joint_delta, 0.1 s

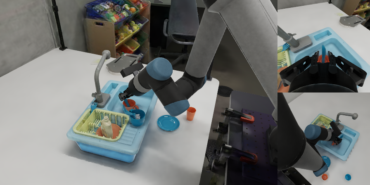R joints -199 -45 126 -212 -94 5, 607 -87 112, 60 -29 -75, -43 -90 0, 34. Camera 282 541 642, 31 -75 -59, -92 -39 0

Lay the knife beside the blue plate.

R497516485498502499499
